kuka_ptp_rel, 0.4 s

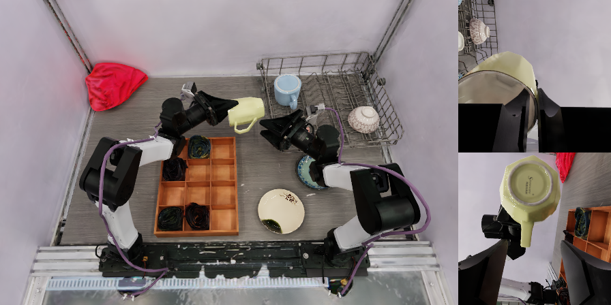R joints 10 88 29 59 -36 81, 347 -105 206, 68 73 0, 12 -11 -99, 62. L joints -24 107 57 55 32 -96, 408 -7 250, 56 -82 5, 2 8 100, 5. Camera -170 -5 965, 49 1 -87, -1 -100 -2

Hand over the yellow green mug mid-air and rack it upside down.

R: PTP_REL {A1 3.77, A2 0.27, A3 3.72, A4 -5.84, A5 1.81, A6 3.46}
R: GRIP(62.1)
L: PTP_REL {A1 -0.08, A2 -0.21, A3 0.07, A4 0.12, A5 0.42, A6 -0.11}
L: GRIP(0.0)
